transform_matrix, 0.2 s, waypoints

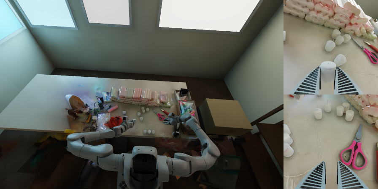R 516 -232 71, 23 55 -80, 92 -38 0, 28. L 493 114 82, 65 -37 -67, -11 -91 39, 35. Camera -114 29 1327, 63 1 -78, 6 -100 3
right matrix: 0.306 0.924 0.229 0.516 0.744 -0.382 0.548 -0.232 0.594 0.003 -0.804 0.071; gripper: 0.028
left matrix: 0.755 -0.114 0.646 0.493 0.175 -0.914 -0.365 0.114 0.633 0.388 -0.670 0.082; gripper: 0.035

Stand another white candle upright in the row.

right matrix: 0.306 0.924 0.229 0.516 0.744 -0.382 0.548 -0.232 0.594 0.003 -0.805 0.071; gripper: 0.030
left matrix: 0.720 -0.170 0.673 0.481 0.147 -0.910 -0.388 0.106 0.678 0.379 -0.630 0.081; gripper: 0.029
